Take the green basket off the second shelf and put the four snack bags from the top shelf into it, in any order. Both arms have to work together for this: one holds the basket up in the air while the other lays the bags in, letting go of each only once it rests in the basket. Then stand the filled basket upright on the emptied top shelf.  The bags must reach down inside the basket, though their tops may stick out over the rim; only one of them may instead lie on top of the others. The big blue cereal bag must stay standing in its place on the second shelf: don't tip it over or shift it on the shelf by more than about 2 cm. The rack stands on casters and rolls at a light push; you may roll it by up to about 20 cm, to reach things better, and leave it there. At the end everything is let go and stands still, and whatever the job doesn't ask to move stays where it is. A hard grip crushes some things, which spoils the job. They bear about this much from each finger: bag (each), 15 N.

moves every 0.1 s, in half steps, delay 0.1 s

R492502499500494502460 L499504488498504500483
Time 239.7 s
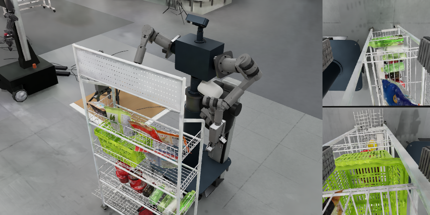C534 R401786683501600499566500575081e451752699 L575787559502600501435503424082e578763599

R482504496500488504460 L500510480498510500483
R462512497503476508470 L500518458496520502489
R446518495505464512490e462520539 L500524434492530501500
R436528494505454516506e459528551 L501526418488540501500
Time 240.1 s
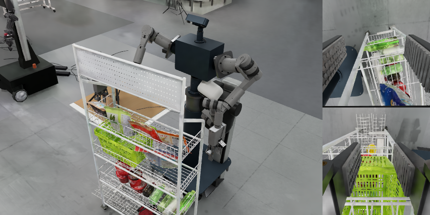C534 R395788682497600500554501584035e448754701 L573789550501600497426498433062e581764596

R424536497506446521500 L498526407486548501500
R432544492506444523500 L498518415484556501500
R437548488506444525500 L499510424484560501500e566506462
R445554489506442525500 L498500436484564499500e566504464
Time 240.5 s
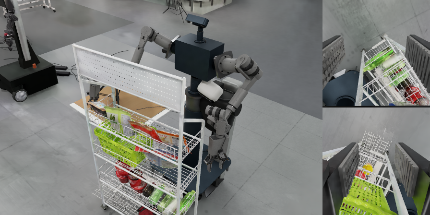C534 R380796680480598500514503599038e443761713 L571793531495599485406490468063e591765589

R451558492504442524500e499548582 L497492446482568496500
R459562492502442526500e506552595 L491482461480570496500
R462562495501442528500 L493476471480572496500
R476566498501442530500 L492470481482574498500
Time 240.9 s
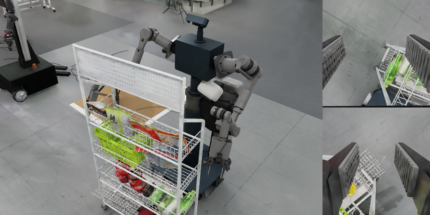C534 R370807678465593490473500596038e443770728 L569790520487596476402491516063e602765583

R486566501501442530500 L493466489482572496500
R503566506499442532500 L490462497480570496500
R513564509497442534500 L490460503480572496500
R532562519497444534500 L491458509480572496500
